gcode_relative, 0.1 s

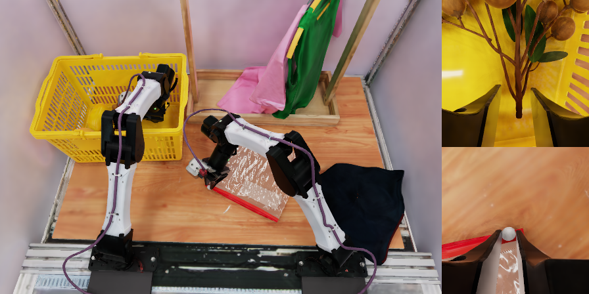R 237 61 33, -56 45 -69, 64 77 -1, 17. L 512 280 36, 16 49 -86, 96 10 24, 37. Camera -167 0 971, 51 3 -86, 3 -100 -1

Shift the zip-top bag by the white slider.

T1 G91 G1 X0.0 Y0.0 Z0.0 A0.0 B0.0 C0.0 S0.0
T2 G91 G1 X-0.2 Y-0.6 Z-0.2 A0.0 B0.0 C0.0 S35.6
